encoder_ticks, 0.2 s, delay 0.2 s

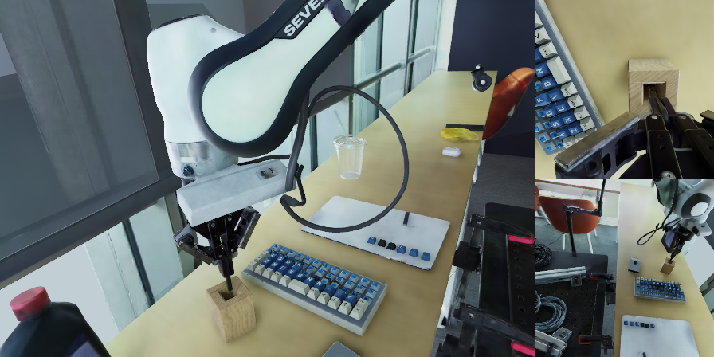R joints 19 48 5 -83 -5 130 49, 661 282 125, -1 0 -100, 40 92 -1, 8. Camera 352 557 450, 56 -72 -41, -81 -57 -9
2266,2598,2105,1108,1989,3532,2611,8

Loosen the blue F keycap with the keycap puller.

2268,2613,2102,1105,1985,3558,2615,0
